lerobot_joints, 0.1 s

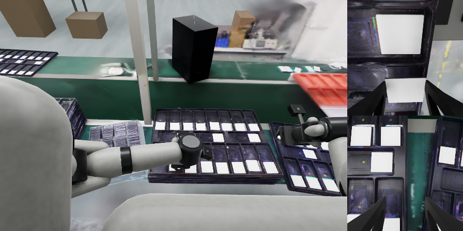R joints 16 34 25 -127 23 76 -17, 469 -382 115, 53 0 -85, 0 -100 0, 47. L joints -26 24 -74 -107 -54 74 -79, 384 29 46, 0 8 -100, -100 -1 0, 46. Torso joints 720. Base. Camera 62 56 656, 69 -1 -73, 1 -100 2
{"right_j1.pos": 16.0, "right_j2.pos": 34.4, "right_j3.pos": 24.9, "right_j4.pos": -126.8, "right_j5.pos": 22.6, "right_j6.pos": 76.3, "right_j7.pos": -16.7, "right_grip.pos": 52, "left_j1.pos": -26.5, "left_j2.pos": 24.2, "left_j3.pos": -73.5, "left_j4.pos": -106.8, "left_j5.pos": -53.9, "left_j6.pos": 73.9, "left_j7.pos": -78.6, "left_grip.pos": 52, "t1.pos": 720.0, "forward.pos": 0.0, "left.pos": 0.0, "turn_left.pos": 0.0}

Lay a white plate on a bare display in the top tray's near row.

{"right_j1.pos": 16.0, "right_j2.pos": 34.4, "right_j3.pos": 24.9, "right_j4.pos": -126.8, "right_j5.pos": 22.6, "right_j6.pos": 76.3, "right_j7.pos": -16.7, "right_grip.pos": 53, "left_j1.pos": -26.5, "left_j2.pos": 24.1, "left_j3.pos": -73.3, "left_j4.pos": -106.7, "left_j5.pos": -54.2, "left_j6.pos": 73.8, "left_j7.pos": -78.5, "left_grip.pos": 48, "t1.pos": 720.0, "forward.pos": 0.0, "left.pos": 0.0, "turn_left.pos": 0.0}
